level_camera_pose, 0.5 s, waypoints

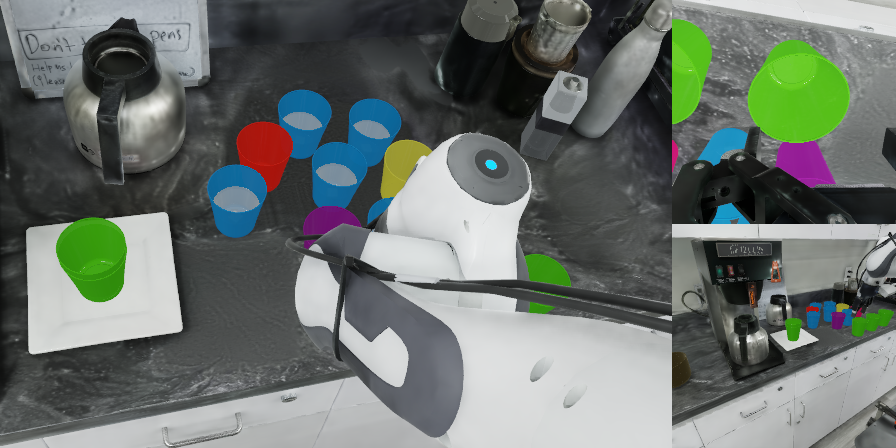R 156 742 386, -8 98 17, -92 0 -39, 88. Camera 854, 13 83 54, 99 -15 0
R539685347492598517408500461088

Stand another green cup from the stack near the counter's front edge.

R486677352493598516407499463088
